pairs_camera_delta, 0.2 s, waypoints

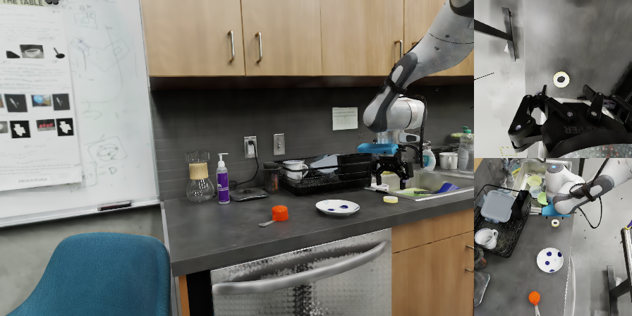R 576 111 935, 8 99 11, -41 -7 91, 85. Camera 305, -7 -99 -11

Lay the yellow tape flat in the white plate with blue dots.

position x=-4 y=-1 z=-2 rotation rx=-0.1 ry=+0.0 rz=+0.4
